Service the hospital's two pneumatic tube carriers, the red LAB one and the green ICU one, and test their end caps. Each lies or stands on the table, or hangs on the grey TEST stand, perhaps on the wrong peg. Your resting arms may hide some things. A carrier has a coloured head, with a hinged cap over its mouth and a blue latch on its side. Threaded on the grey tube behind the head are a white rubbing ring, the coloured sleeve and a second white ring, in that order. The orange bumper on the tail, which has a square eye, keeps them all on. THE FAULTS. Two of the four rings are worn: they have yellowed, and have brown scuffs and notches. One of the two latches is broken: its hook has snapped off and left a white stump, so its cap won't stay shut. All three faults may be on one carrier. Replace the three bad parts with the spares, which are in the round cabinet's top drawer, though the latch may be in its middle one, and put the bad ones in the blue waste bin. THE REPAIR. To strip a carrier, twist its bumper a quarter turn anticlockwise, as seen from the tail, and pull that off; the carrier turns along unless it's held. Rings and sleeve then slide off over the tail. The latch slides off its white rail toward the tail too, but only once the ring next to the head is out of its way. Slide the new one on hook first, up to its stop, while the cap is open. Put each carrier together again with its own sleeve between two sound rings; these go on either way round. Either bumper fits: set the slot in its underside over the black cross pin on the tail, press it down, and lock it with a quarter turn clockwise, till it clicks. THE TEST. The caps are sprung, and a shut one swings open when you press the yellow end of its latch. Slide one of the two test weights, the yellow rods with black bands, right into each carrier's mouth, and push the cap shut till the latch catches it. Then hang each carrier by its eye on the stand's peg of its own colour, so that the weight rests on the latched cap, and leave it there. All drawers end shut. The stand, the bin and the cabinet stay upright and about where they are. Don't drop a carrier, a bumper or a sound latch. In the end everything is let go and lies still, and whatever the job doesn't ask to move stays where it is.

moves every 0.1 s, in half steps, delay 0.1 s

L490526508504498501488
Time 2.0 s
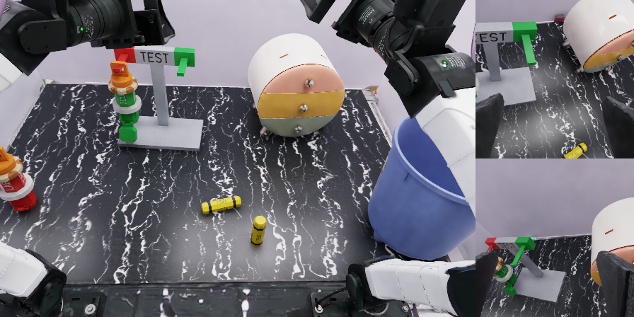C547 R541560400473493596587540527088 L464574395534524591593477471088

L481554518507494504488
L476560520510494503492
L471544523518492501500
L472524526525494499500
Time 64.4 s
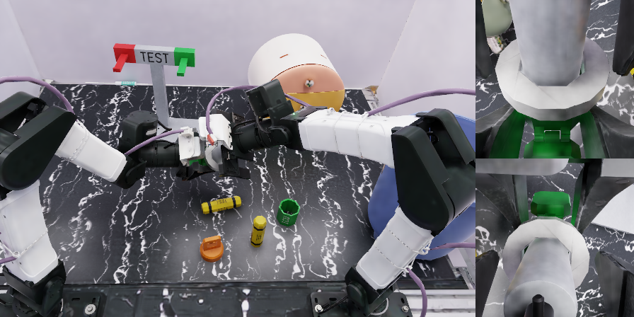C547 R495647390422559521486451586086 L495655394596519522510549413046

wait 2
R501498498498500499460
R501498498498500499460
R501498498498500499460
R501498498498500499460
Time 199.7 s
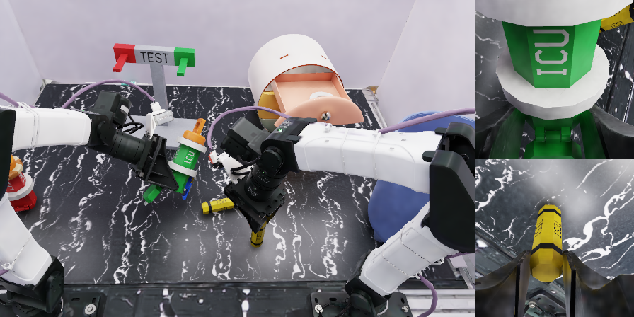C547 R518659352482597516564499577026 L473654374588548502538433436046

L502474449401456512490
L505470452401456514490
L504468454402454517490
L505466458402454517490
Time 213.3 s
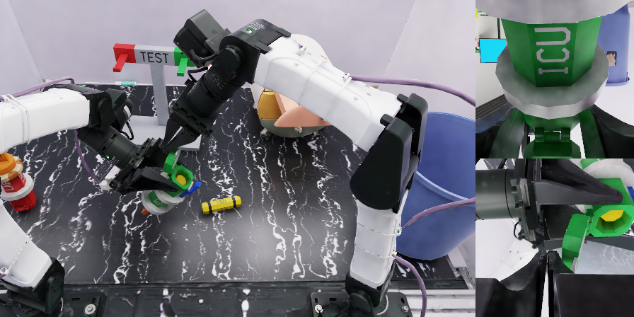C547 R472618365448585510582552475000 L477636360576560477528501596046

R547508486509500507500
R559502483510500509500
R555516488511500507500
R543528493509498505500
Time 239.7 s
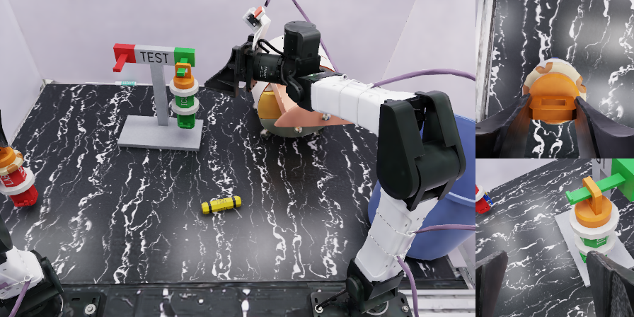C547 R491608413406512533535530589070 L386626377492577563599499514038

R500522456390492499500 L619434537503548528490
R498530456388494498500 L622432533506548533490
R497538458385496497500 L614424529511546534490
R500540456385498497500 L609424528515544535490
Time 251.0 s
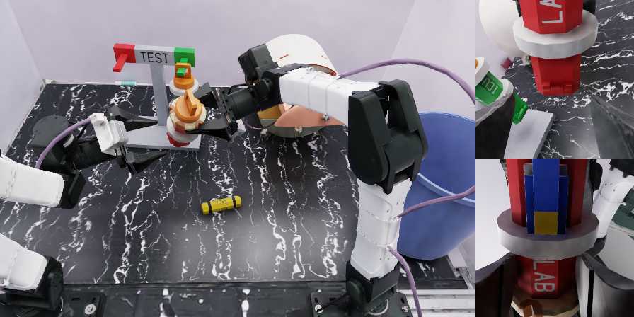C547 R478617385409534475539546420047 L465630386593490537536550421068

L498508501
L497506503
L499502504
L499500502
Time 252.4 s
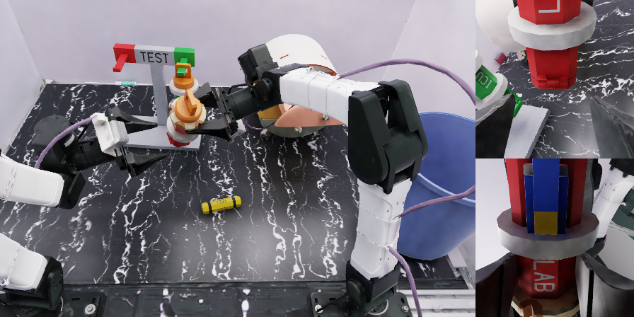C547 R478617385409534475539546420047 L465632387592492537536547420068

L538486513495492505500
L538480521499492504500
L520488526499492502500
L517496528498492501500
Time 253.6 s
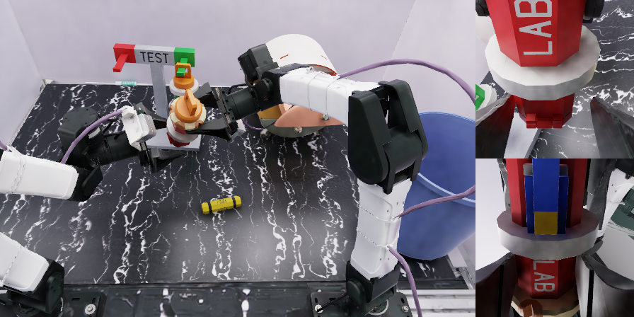C547 R478617385409534475539546420047 L475633390592497540537545419068

L507482512
L506482510
L506482510
L506482510
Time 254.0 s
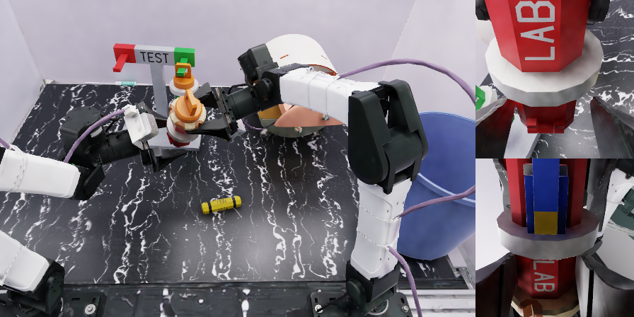C547 R478617385409534475539546420047 L476632390591497540537545419068

L506486508
L503492505
hold
hold
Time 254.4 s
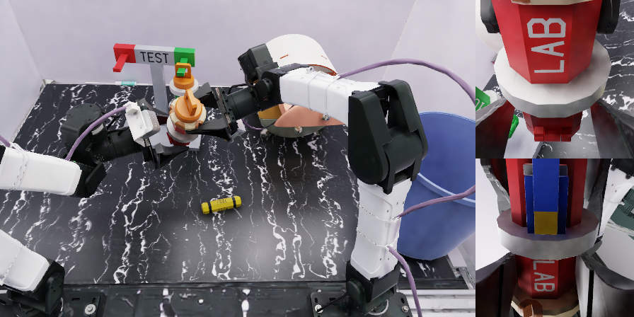C547 R478617385409534475539546420047 L476631391591496540538546420068

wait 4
L501494496
L502490494
L502490494
L502492494
L499492496
L499492496
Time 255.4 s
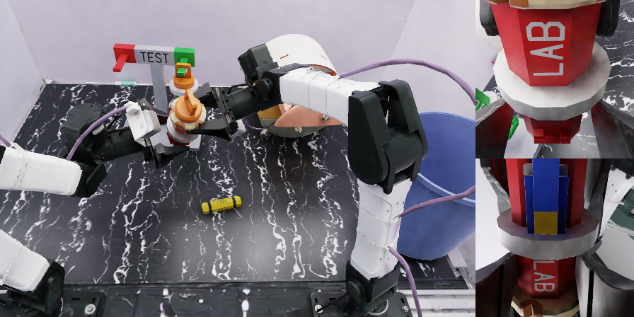C547 R478617385409534475539546420047 L477630391591496540538546420068

L499492496
L499492496
L499492496
L499496496
hold
L500504500
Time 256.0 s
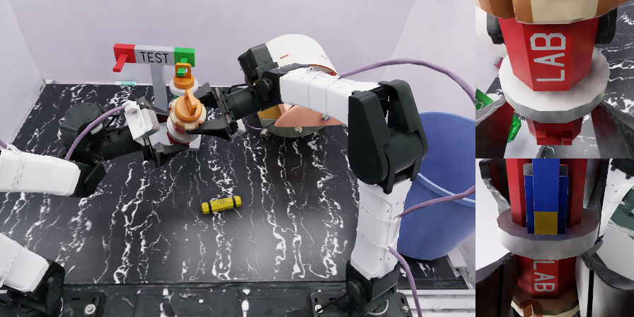C547 R478617385409534475539546420047 L477629391591495540538547420068

L500504500
hold
hold
hold
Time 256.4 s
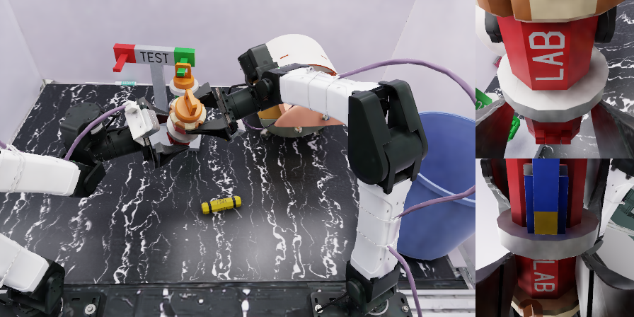C547 R478617385409534475539546420047 L477629391591496540538547420068

hold
L500502500500500500460
L500502500500500500460
L500502500500500500460
L500500500500500500460
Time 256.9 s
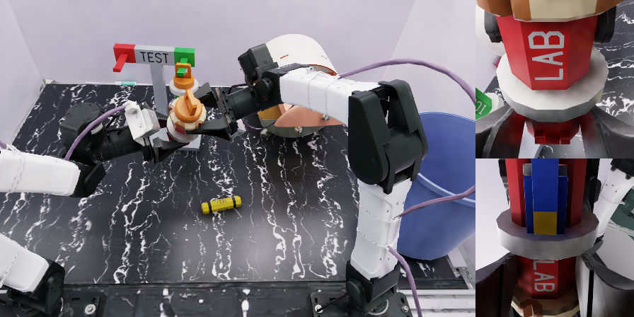C547 R478617385409534475539546420047 L477629391591496540538547420046

L500500500500500500460
L500500500500500500460
hold
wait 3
R500500500498500499520
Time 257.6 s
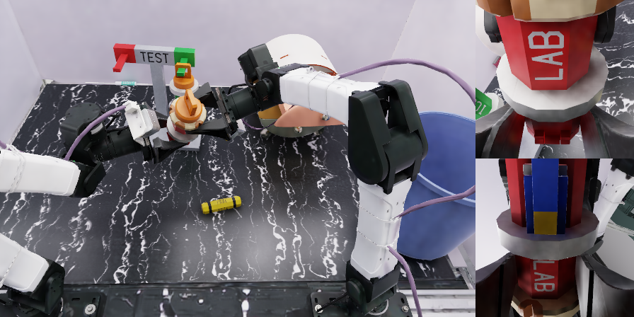C547 R478617385409534475539546420047 L477629391591496540538547420046

R500500500498500499520
R500500500501500498519
R499504502 L500496500
R499512504 L500492500
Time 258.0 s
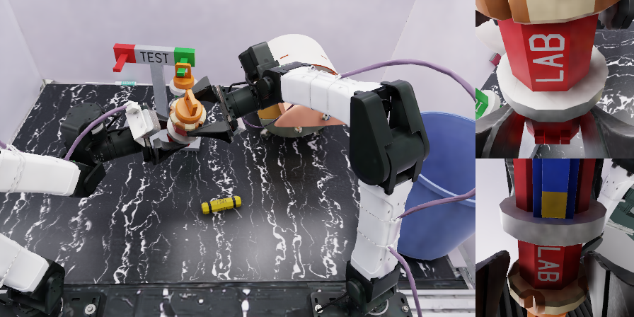C547 R478615384409533475539547421066 L477630390591497540537545419046

R499512504 L500492500
R499512504 L499494502
R505510505 L499494502
R509508507 L499494502
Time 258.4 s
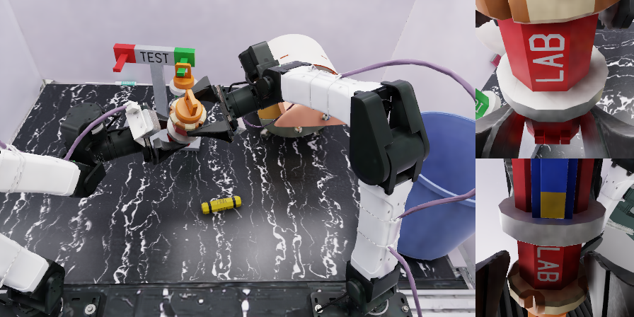C547 R478615384409533475539547421066 L477630390591496540537546419046

R532500513 L499496502
R555492519
R573486520506504493500 L484526506490494506490
R582486512514504487500 L470556512480490513490
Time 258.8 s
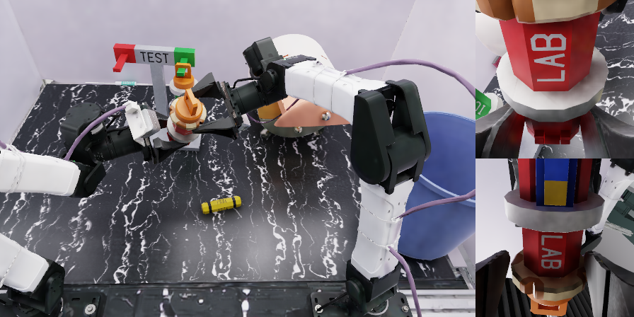C547 R484613387409535477538549422066 L477629390591496540537547420046

R568494486532500474500 L464594509466492524490
R558500464552500460500 L462626502458496532490
R545508450570494451500 L481636480459510536490
R538516450579490447500 L499632458462522539490
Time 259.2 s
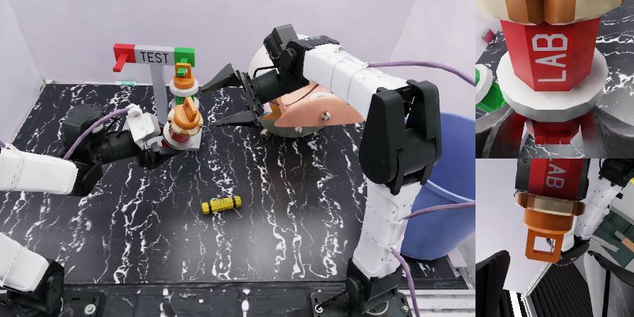C547 R493609385414549487544559432066 L472643392589513544536539415046

R527532455580482443500 L508600440476530535490
R519550462579476441500 L513568431488534530490
R514560471577472440500 L514540433496532522490
R511560476579468441500 L513522437500530515490
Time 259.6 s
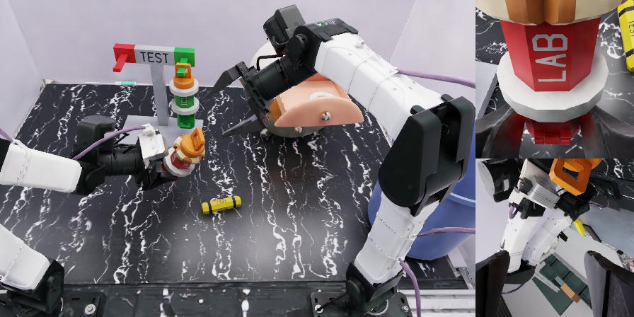C547 R494610375428569500565567464066 L471658385588533533522535409046

R506556479578464443500 L511502453502524507490
R503552482577462445500 L510492465502518501490
R501548490572464449500 L510492472501514498490
R501546496565468453500 L511492474497514495490
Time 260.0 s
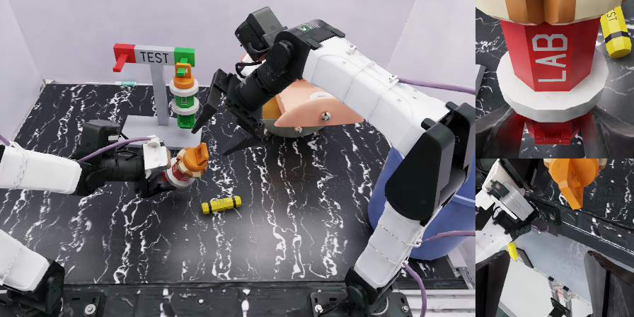C547 R491616368444582512583556502066 L471659383588537530515538409046

R505540505552476460500 L511492476497512495490
R507536512544482468500 L509492475497512495490
R509528519531492477500 L508492477497510495490
R511522522521498483500 L507494483497508495490
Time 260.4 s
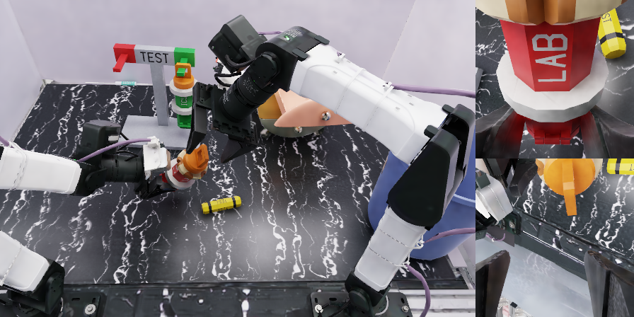C547 R491620365453586521587542524066 L472658381589536527513538408046

R509518521513502489500 L505498489497506497490
R507516519510502492500 L502504492
R504516516508502494500 L499506496
R505516514508502494500 L498506499
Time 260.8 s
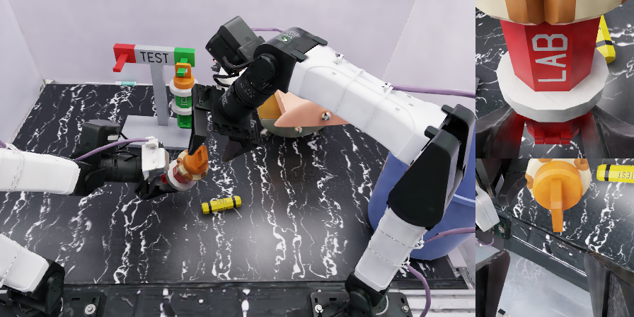C547 R491620366455586523588539526066 L473657380591534524511537408046

R503514513507502496500 L498506501
R502514509505502497500 L498504501
R499510504 L498504501
R498504501 L498504501
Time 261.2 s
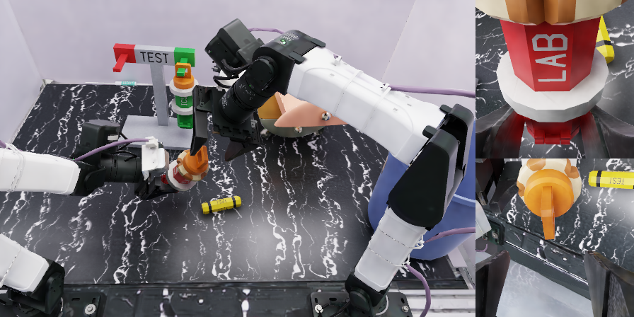C547 R492622368458587526590536526066 L473657380591534524511537408046

L498504501
L498504501
L498504501
L498504501
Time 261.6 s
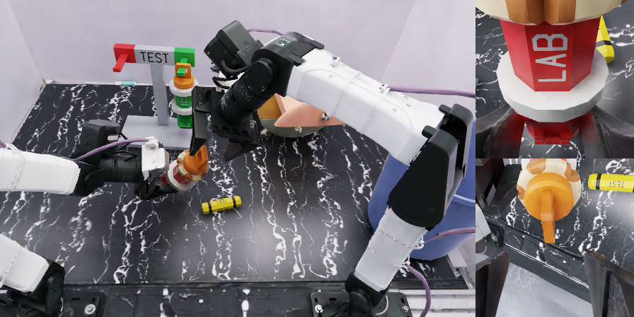C547 R492622368457586527589536526066 L473657380591534524511537408046

L500504500
L500504500
L500504500
R493514504498496499464 L498504501
R487526509501494498464
R487526511501494498475
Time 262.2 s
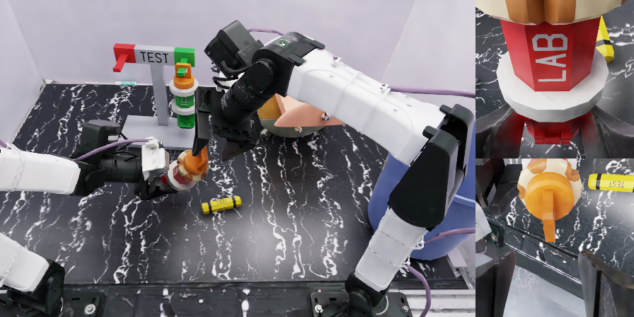C547 R492622368457586527589536527030 L473658380591535524511536407046

R482532514501494498500
R479534515501492498500
R477540515499492498500
R480542513499492498500
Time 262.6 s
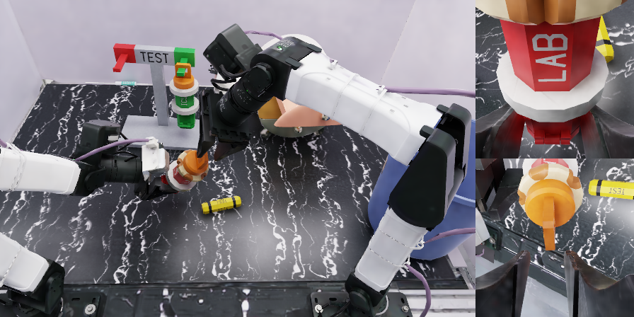C547 R490624369456585528588536529030 L473658380591535524511536407046

R480540513497494497500
R482538512497494497500
R480534513497494497500
R482536512497494497500
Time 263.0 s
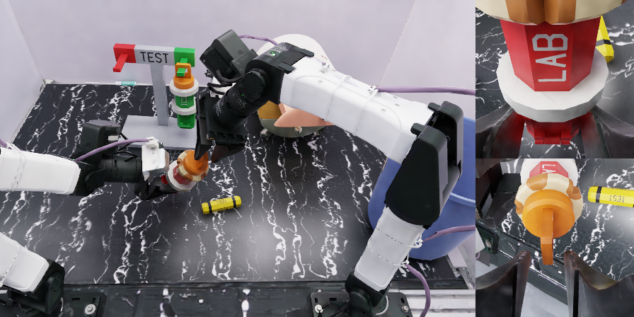C547 R489627371456585528588536531030 L473658380591535524511536407046

R485534510497494497500
R488530507497496497500
R490526506497496497500
R491524504495496496500
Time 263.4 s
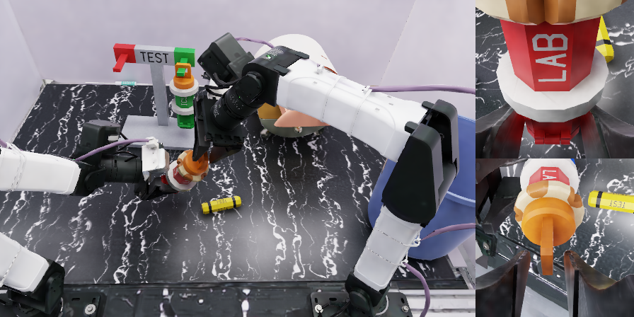C547 R488628371455585528588536532030 L473658380591535524511536407046

R491524504495498496500
R491524504495498496500
R493520504
R496510501
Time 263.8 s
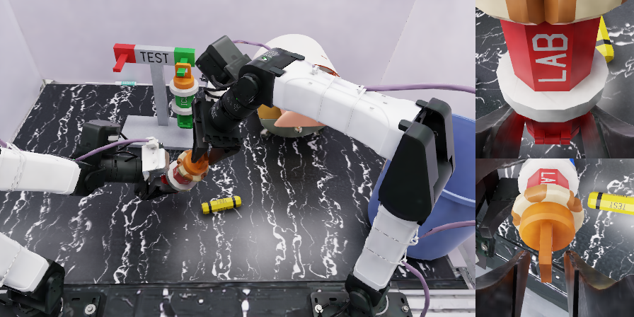C547 R487631372456586526588535532030 L473658380591535524511536407046

hold
hold
hold
hold
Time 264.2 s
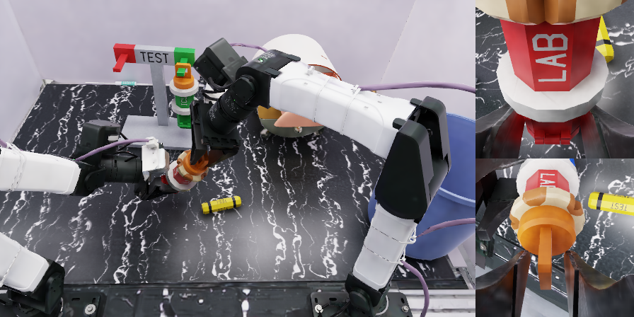C547 R487632372456586525588535533030 L473658380591535524511536407046

R502498501500500500470
R502498501500500500470
R502498501500500500482
R502498501500500500492
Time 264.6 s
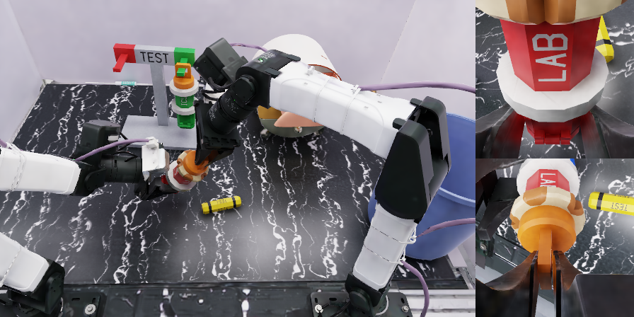C547 R487632372456586525588535533009 L473658380591535524511536407046

R500498500500500500492
R500498500500500500492
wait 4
R500498500510482494492
R500496500522462487492
R499496502532442482492
R498496499540428476492
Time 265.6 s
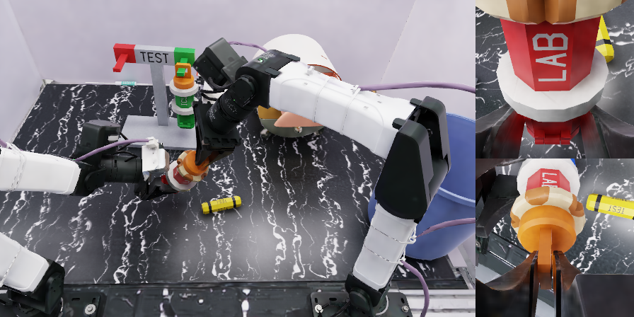C547 R487632372455586525584530545009 L473658380591535524511536407046

R498496499544422475492
R498496499547418473492
R498496499547418471492
R498496499547416471492
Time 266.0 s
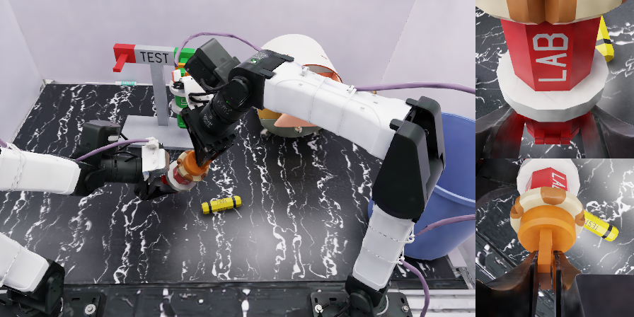C547 R487632371456586526563509577009 L473658380591535524510536407046

R500496500547416471492
R500496500547416471492
R500496500547416471492
R500496500547416471492
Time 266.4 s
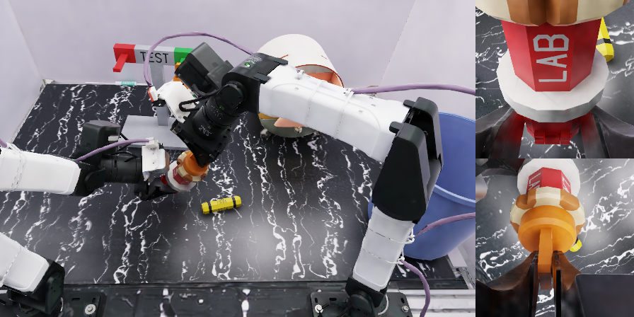C547 R487632371456586526529486595009 L473658380591535524511536407046

R502496501544422475492
R504496501541430478492
R504496499531446484492 L502496499
R504492499526458488492 L502494499
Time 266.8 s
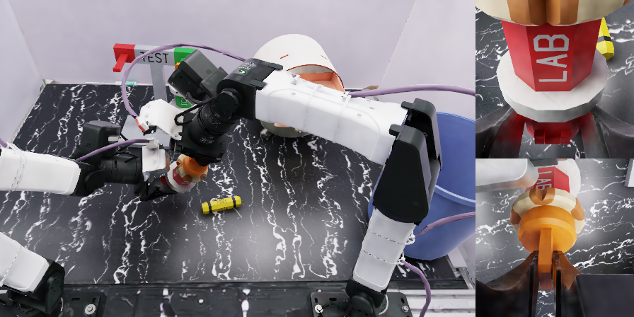C547 R486633372457586526492468594009 L473659380590536524511536407046

R504490499519474493492 L504494501
R505490497513484497492 L502494501
R505488497508492500492 L502494501
R507488498506498502492 L502494501
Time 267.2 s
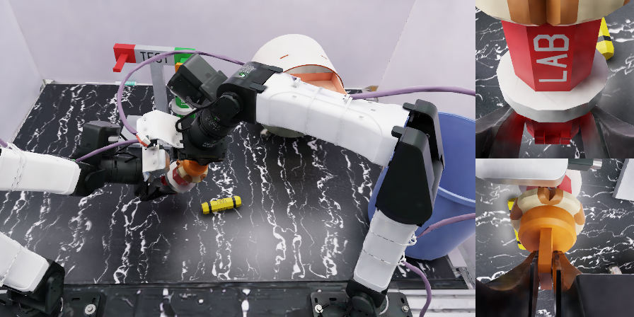C547 R486632372457586526481463591009 L473658380590536524511536407046

R510482494 L502494501
R512474493 L502496499
R520464489 L502496499
R525454486 L502496499
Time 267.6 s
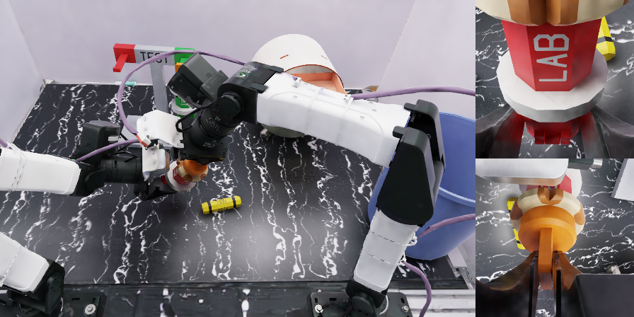C547 R486632372456586526481463591009 L473658380590535525511537408046

R529446483
R532442480
R529446483 L496506499
R527450485 L494510500496494505490
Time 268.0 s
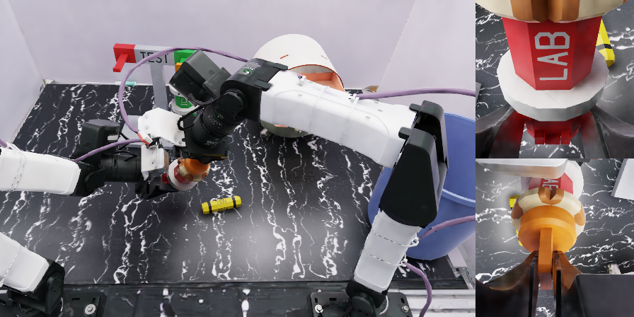C547 R487630370456586525481464591009 L474656380592532523509539408046

R526454488 L494514500494494507490
R524456490 L492516500492494506490
R524456490 L492516500492494506490
R523456492506500502492 L491516502495494505490
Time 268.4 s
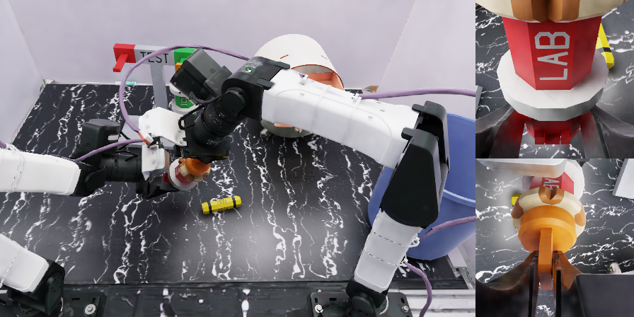C547 R488630370456586525480464591009 L474656379592532523509539408046

R521458491506500502492 L492516500495494505490
R518460495506500502492 L492518500492496506490
R516470496506500502492 L489524501490494506490
R508484500 L489522501492496506490
